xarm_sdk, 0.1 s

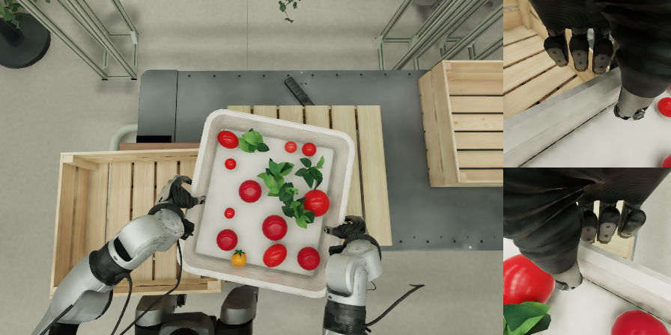R 274 -379 383, 21 55 -81, 32 -82 -47, 30, tips -10 70 140, -8 116 143, -14 81 89, -26 80 83, -44 85 83. L 356 -76 387, 7 -65 -75, 70 57 -43, 32, tips -2 72 139, -2 118 140, 6 83 88, 19 85 82, 36 92 81. Camera 306 -191 1027, 17 -1 -99, -2 -100 1
right.set_servo_cartesian([273.6, -379.0, 383.2, -149.9, -20.5, 9.8])
right.set_gripper_position(315)
right.move_thumb(-9.8, 70.2, 139.6)
right.move_index(-8.0, 115.7, 143.1)
right.move_middle(-13.8, 81.2, 88.7)
right.move_ring(-25.9, 80.2, 82.9)
right.move_little(-43.7, 84.7, 82.9)
left.set_servo_cartesian([356.0, -75.9, 387.4, -150.4, 30.0, 144.8])
left.set_gripper_position(333)
left.move_thumb(-2.5, 71.9, 139.1)
left.move_index(-2.4, 117.6, 140.2)
left.move_middle(6.0, 83.1, 88.0)
left.move_ring(19.2, 85.5, 82.3)
left.move_little(36.0, 91.6, 80.7)

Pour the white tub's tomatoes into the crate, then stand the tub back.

right.set_servo_cartesian([277.6, -378.9, 388.3, -149.9, -21.6, 10.3])
right.set_gripper_position(0)
right.move_thumb(-9.6, 69.9, 139.7)
right.move_index(-8.1, 115.6, 143.1)
left.set_servo_cartesian([357.0, -73.2, 388.5, -150.0, 30.1, 145.2])
left.set_gripper_position(0)
left.move_thumb(-2.4, 71.9, 139.1)
left.move_index(-2.4, 117.4, 140.1)
